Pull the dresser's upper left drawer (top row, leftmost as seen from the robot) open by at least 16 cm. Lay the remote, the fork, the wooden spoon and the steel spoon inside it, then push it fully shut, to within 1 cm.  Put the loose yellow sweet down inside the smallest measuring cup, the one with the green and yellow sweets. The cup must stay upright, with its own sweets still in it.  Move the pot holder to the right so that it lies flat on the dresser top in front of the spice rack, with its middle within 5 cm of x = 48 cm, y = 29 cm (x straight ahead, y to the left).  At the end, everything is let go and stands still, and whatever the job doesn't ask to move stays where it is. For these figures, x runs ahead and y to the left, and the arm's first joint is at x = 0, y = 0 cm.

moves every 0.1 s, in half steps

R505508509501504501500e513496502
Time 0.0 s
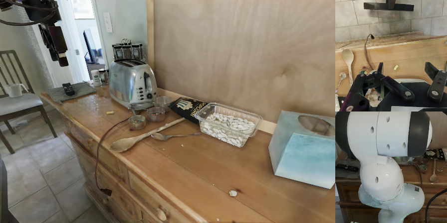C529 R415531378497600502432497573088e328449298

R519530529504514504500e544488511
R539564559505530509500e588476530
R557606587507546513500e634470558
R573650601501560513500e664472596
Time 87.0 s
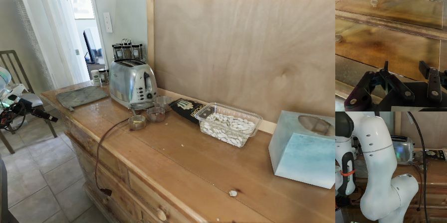C529 R354611429563572529431534564072e342460364

R458500449479500522520
R467508459482498519510
R474516467484498515500
R475520474485498514500
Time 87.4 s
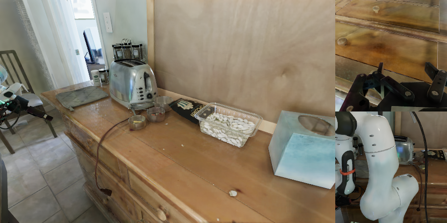C529 R352609426561575527431533564088e342457360

R475524477487498512500
R474524478487498512500
R475524479487496512500
R479520484488496511500
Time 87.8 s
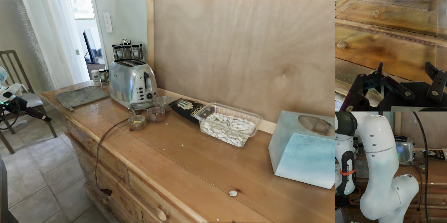C529 R350610424558577525429533563088e343457360

R488516490493498507500
R493510496496500504500
R496506498
R497506500
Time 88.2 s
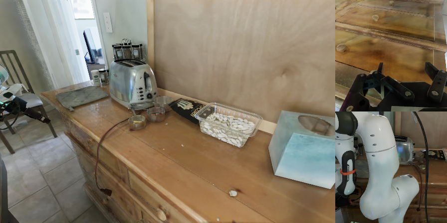C529 R349611423556580523428533561088e343457360

R499504501
R500504500
hold
hold
hold
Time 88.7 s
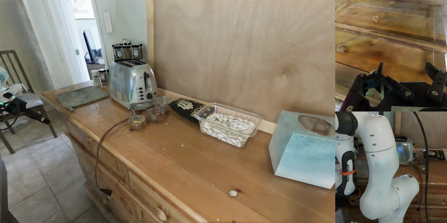C529 R349612423556580523428533561088e343457360

R501500504
R500500506
R500500506
R501500504
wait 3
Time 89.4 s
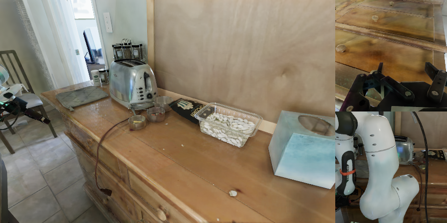C529 R349612423556580523428533561088e343457360

hold
hold
hold
hold
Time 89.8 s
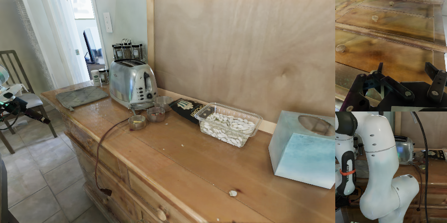C529 R349612423556580523428533561088e343457360

hold
hold
hold
hold
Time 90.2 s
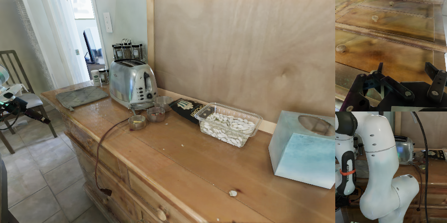C529 R349612423556580523428533561088e343457360

done
